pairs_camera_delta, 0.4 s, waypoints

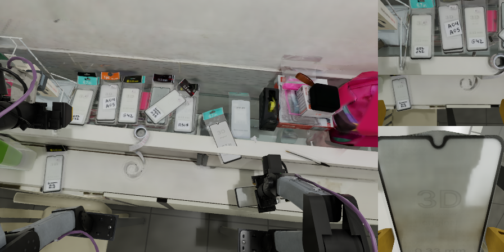R 267 262 915, -2 41 91, 11 91 -40, 74. L -367 -40 622, 2 -14 99, 100 9 -1, 93. Camera 879, 1 -36 -93

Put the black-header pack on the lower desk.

R: position x=+0 y=+17 z=+62 rotation rx=+2.1 ry=+0.0 rz=+1.1 grip=-7 | L: position x=+0 y=+0 z=+0
